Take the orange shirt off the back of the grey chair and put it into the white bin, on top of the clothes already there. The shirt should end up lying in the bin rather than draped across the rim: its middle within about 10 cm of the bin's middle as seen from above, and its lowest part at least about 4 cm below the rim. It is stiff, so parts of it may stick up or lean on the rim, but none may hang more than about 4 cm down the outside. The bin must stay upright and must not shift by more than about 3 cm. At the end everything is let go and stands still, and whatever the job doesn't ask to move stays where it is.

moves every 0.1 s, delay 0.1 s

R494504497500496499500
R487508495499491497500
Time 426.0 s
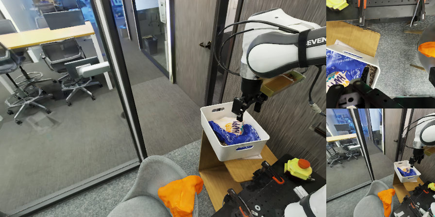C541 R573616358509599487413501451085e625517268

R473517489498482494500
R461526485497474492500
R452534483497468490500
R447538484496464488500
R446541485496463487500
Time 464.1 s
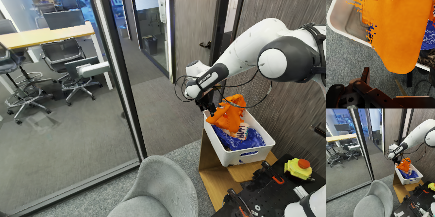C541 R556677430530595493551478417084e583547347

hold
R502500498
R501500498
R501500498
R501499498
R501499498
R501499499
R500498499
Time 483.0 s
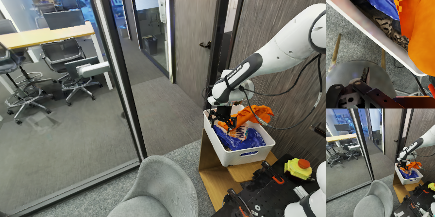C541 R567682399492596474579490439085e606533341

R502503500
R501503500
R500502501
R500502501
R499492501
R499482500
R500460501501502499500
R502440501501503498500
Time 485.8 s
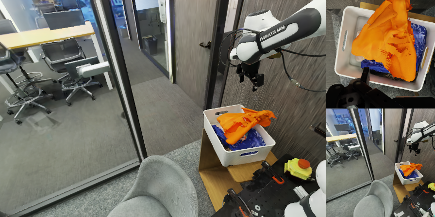C541 R599624421518598507534501406085e610516307

R499499500
hold
hold
hold
hold
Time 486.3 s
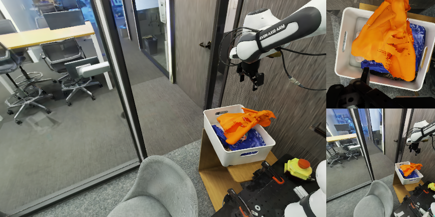C541 R599624421518598506533500406085e610516307

hold
hold
hold
R502507494500501501460
R503513486500502501460
R506526471500504501460
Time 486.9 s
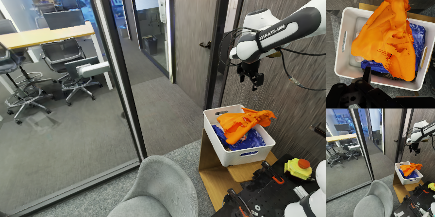C541 R600624421518598506532499405071e610516307

R508536458501505502469
R510546445502506503479
R513551435502507503489
R515554430503508503500
R515555429503508503500
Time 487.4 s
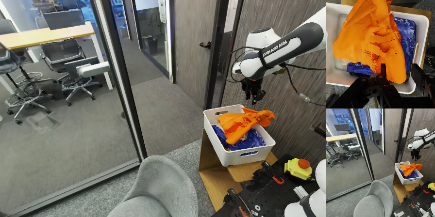C541 R603642405517599501525497403040e611515305

R515556433504508503500
R514557438504507503500
R512559448504506503500
R510562456503505502500
R506564472502504502500
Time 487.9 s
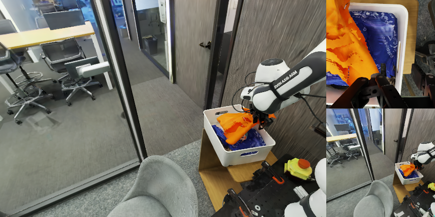C541 R609664384516599501517499401040e612516306

R502567484502503503500
R498565494501502503500
R497563498501502504500
R496557502500501503500
R495551504
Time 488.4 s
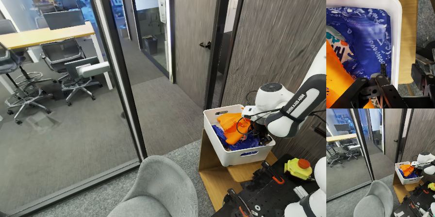C541 R611685379515599502515500401040e615522324

R494542508
R493534512
R493522517
R493513521
R493506522
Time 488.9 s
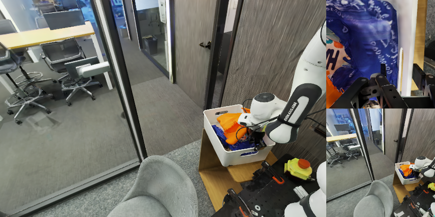C541 R610697382515599501515498401040e613531338

R492502522
R492500523
R494500524
R495500524
R495500523
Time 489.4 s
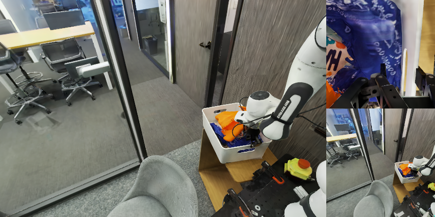C541 R608697389515599502514499401040e613533341

R496500517
R496500511
R497500507
R498500504
R498500504
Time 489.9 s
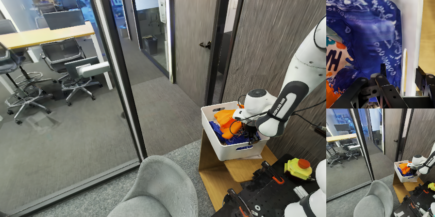C541 R607697392515599502514500401040e614534342

R497500504
R497500504
R498500503
R498500502
hold
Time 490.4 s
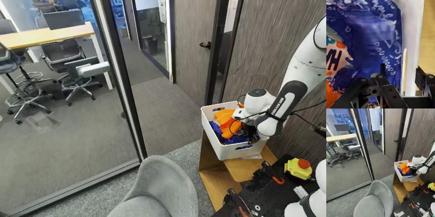C541 R607697393514599502515499401040e614534342

hold
hold
hold
hold
hold
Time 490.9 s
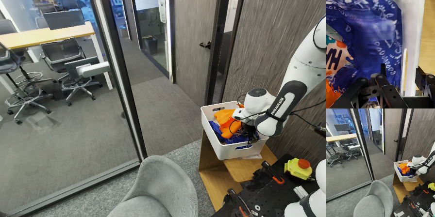C541 R606697393514599502515500401040e614534342

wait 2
R501492496
R502484492
R502472490
R502460489
R504447488
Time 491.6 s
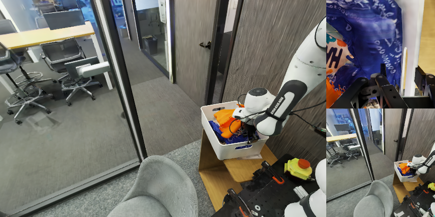C541 R605695393512599502515501401040e614532338

R506439488
R508431490500499496500
R510428490499499494500
R511426493499498492540
R511424497499497491540
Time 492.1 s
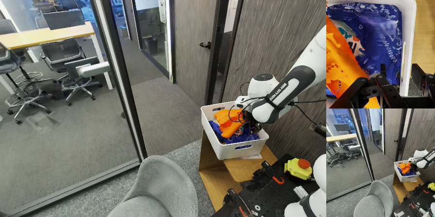C541 R605674397512599504515502401043e614522323

R512423502499496490540
R512422506499496489532
R512421512499496488522
R510421515499496488513
R508428515499497489500
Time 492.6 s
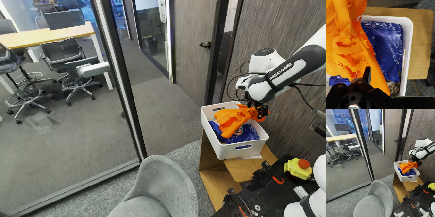C541 R608647404523597508521503402085e611515306

R507435514499497490500
R507450509498498491500
R507462504498498492500
R507478498497499494500
R507488494497500495500
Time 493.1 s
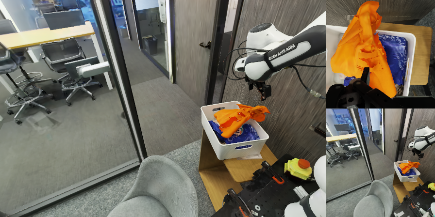C541 R608629412529595511525503403085e610514299

R507493491497500495500
R507495491498501496500
R507495491498501496500
R507495491498501496500
R506495492498501496500
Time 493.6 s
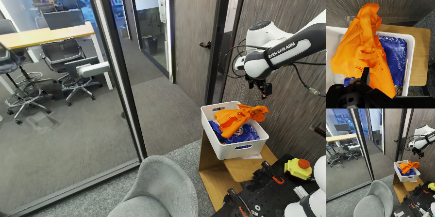C541 R609629411531595509525501403085e609514299

R503495495
R502497497
R500498499
hold
hold
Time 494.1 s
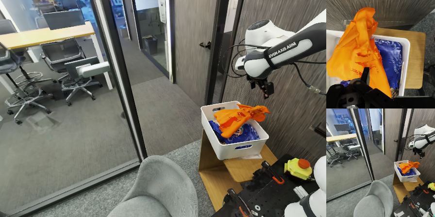C541 R610627409533594508525500403085e609514298

hold
hold
hold
hold
hold
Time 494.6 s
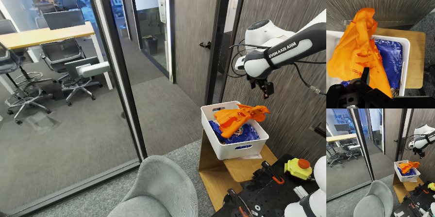C541 R610627409533594508524500403085e609514298

hold
hold
hold
hold
hold
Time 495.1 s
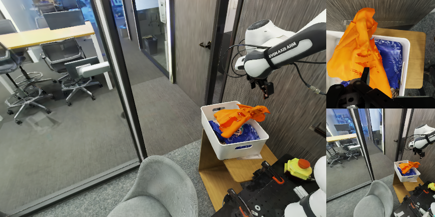C541 R610627409533594508524500403085e609514298

hold
hold
hold
hold
hold
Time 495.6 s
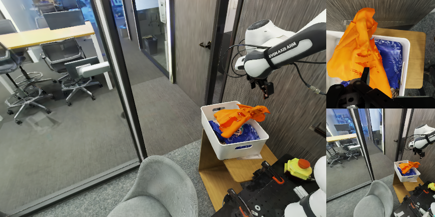C541 R610627409533594508524500403085e609514298

done
